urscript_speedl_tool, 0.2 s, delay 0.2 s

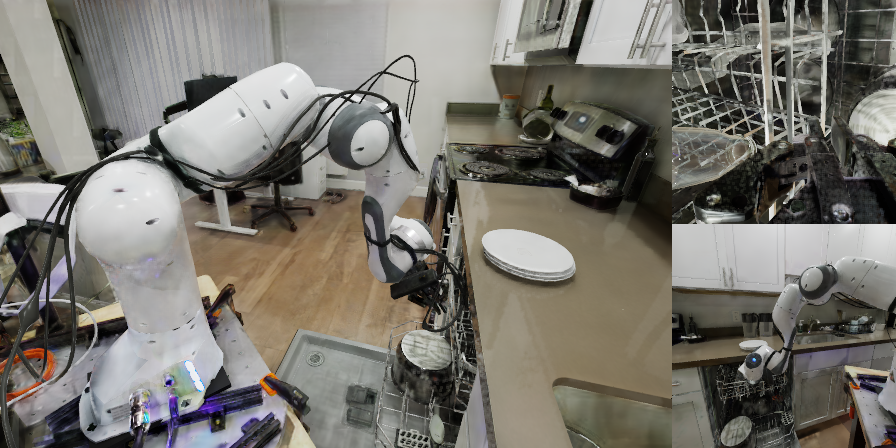R 312 656 760, 57 81 -14, -78 59 23, 10. Camera 451, 0 44 90, 100 0 0

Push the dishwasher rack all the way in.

speedl(in_tool([-0.003, 0.048, -0.192, -0.01, 0.01, 0.02]), a=5)
rq_move(97)
